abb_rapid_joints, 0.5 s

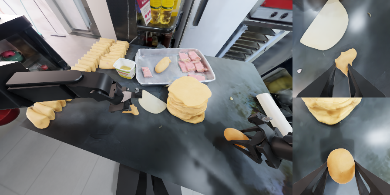R joints 59 43 -44 -140 -60 21 72, 240 -325 43, 31 22 -93, 55 -84 -2, 60. L joints 67 -49 -92 127 66 -11 -63, 373 102 35, -2 -37 -93, -100 0 2, 27. Torso joints 40. Base. Camera 218 25 395, 50 0 -87, 0 -100 0
T_ROB_R: MoveAbsJ [58.7,43.0,-43.7,-140.5,-60.4,21.3,71.6], vmax, fine, tool0;
T_ROB_R: g_MoveTo 59.5;
T_ROB_L: MoveAbsJ [66.6,-49.5,-91.7,127.4,66.0,-10.5,-62.6], vmax, fine, tool0;
T_ROB_L: g_MoveTo 27.0;
Set_torso [40.0];
Set_base [0.0,0.0,0.0];

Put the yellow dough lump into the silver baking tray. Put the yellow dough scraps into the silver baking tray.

T_ROB_R: MoveAbsJ [62.6,46.2,-49.6,-143.2,-64.7,18.6,71.8], vmax, fine, tool0;
T_ROB_R: g_MoveTo 55.6;
T_ROB_L: MoveAbsJ [69.6,-49.5,-90.0,129.3,69.8,-9.9,-64.5], vmax, fine, tool0;
T_ROB_L: g_MoveTo 23.2;
